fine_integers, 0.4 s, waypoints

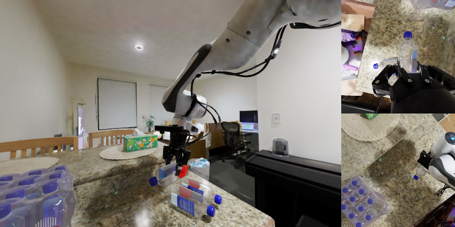R 472 -24 133, -3 34 -94, 100 1 -3, 53. Camera 113 328 363, 72 -70 2, -70 -72 -2
47249,-2362,13252,-20135,-20295,-3170,5274

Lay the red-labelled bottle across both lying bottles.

41476,-8256,12371,-19360,-21090,-3401,3613
